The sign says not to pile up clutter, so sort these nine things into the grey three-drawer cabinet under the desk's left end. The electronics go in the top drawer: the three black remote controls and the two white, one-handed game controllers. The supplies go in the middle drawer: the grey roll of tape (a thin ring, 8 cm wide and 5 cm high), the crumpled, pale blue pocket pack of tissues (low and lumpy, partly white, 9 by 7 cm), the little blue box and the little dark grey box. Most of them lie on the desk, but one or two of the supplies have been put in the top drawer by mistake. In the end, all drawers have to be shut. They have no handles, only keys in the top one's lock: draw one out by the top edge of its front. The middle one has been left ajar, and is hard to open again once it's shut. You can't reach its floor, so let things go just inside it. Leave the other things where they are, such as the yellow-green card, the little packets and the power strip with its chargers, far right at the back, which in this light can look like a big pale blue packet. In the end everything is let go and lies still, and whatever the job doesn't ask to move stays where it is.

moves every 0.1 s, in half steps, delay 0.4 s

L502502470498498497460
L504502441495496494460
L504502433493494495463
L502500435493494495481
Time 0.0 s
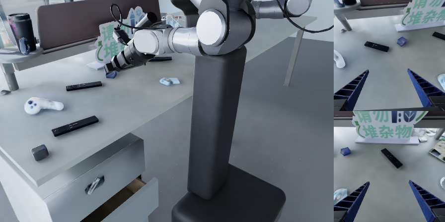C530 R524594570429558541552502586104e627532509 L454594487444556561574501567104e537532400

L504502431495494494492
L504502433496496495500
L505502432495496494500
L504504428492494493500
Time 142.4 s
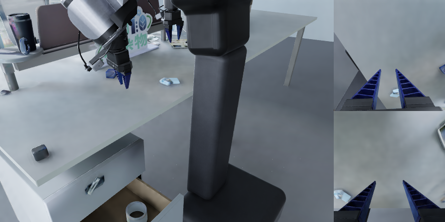C530 R513597599500600500560500580071e571511597 L464604474504600509441496581040e463527402

L543500555502518493500
L542500551502516493500
L544500549504516492500e482514552
L550500550504518492500e480510556
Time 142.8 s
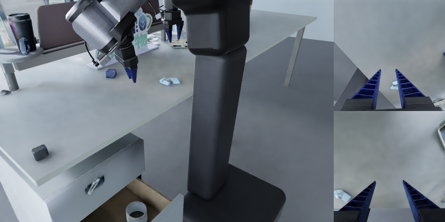C530 R513597599500600500560500580071e571511597 L470603484510599510449496586040e461534411

L546500545502516493500
L547500544501516492500
L551500546501516492500
L547500544501516494500
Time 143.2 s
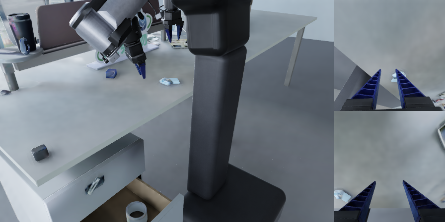C530 R513597599500600500560500580071e571511597 L481604496517598511461497592040e459540423

L547500544499516493500e488502563
L547500544501516492500e487496564
L541502542501516494500
L527502525500510497500
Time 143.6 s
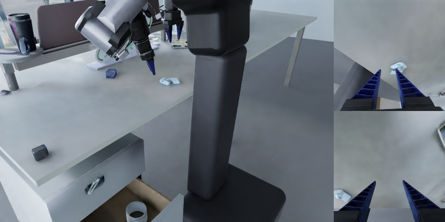C530 R513597599500600500560500580071e571511597 L490603504523597510470498595040e458543434

L522500521500506497500
L523500520499508496500e493492531
L522500521499508496500e490490533
L514502517500506497500
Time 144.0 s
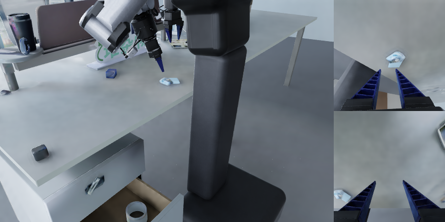C530 R513597599500600500560500580071e571511597 L499604512529596507480499598040e457544445

L516500513
L513500510500504500500
L510500510500504500500
L507500509500504500500e491490515
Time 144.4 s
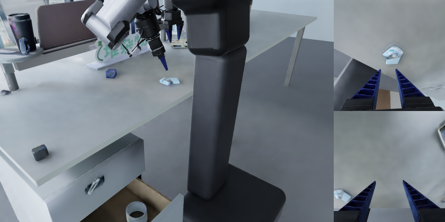C530 R513597599500600500560500580071e571511597 L503604517532595506485499599040e457544451

L506500508500504497500e490488513
L505502506
L504502505
L504500505
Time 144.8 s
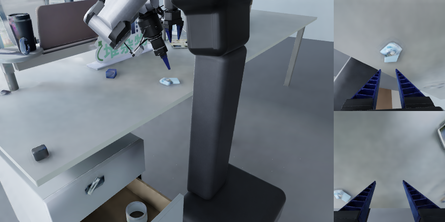C530 R513597599500600500560500580071e571511597 L506604519533594505487499599040e457544454

hold
hold
hold
L504528505500506500540
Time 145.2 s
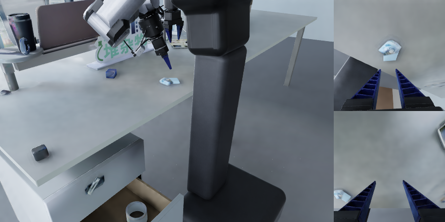C530 R513597599500600500560500580071e571511597 L507604519534594505488500599040e457543456

L508552507500510500540
L508556504497508500540
L504532499497502500522
L502524499498500501510
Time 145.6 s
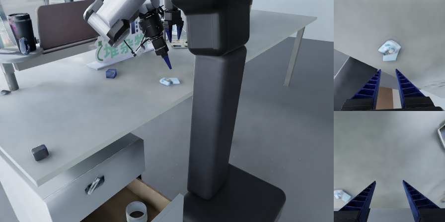C530 R513597599500600500560500580071e571511597 L507606520534594504490499599053e457543457

L502528499
L502528499
L500524497
L502518499
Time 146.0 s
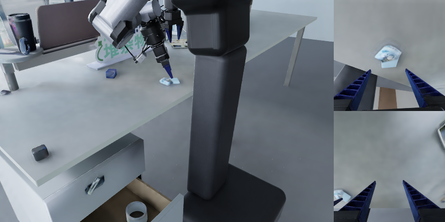C530 R513597599500600500560500580071e571511597 L508613521533594503493500600093e460545458

L502516499
L500514500
L499512498
L502512499
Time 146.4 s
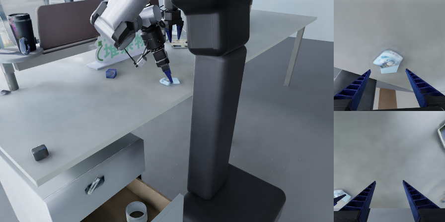C530 R513597599500600500560500580071e571511597 L508618521533594502493500600094e461546458

L502512499
L502508499
hold
hold
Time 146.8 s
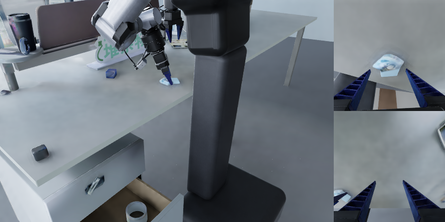C530 R513597599500600500560500580071e571511597 L508621521533594502493500600094e462547458

hold
hold
L500500500500500500460
L500500500500500500460
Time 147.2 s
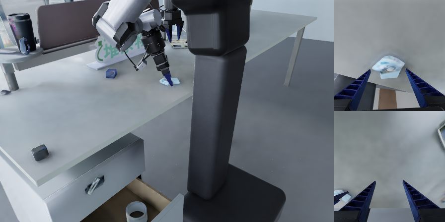C530 R513597599500600500560500580071e571511597 L508622521533594502493500600094e462547458

L500500500500500500460
L500500500500500500460
L500500500500500500460
L500500500500500500460
hold
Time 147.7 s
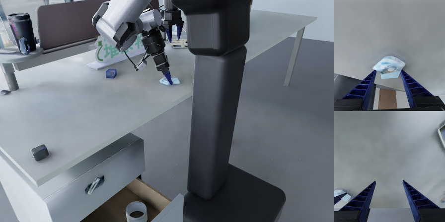C530 R513597599500600500560500580071e571511597 L508622521533594502493500600063e462547458

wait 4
L498454497
L495408494501496502490
L471404482503488508490
L453426463503482510490
L444460452500480510490
